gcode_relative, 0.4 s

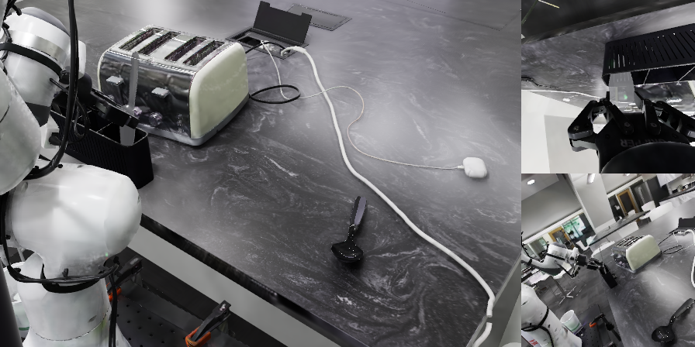R 367 224 148, 66 -23 -72, 31 95 -2, 57. Camera -310 -517 738, 67 43 -60, 53 -85 0

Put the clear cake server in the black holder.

G91 G1 X-0.9 Y-0.1 Z-5.0 A0.0 B0.2 C0.0 S17.1
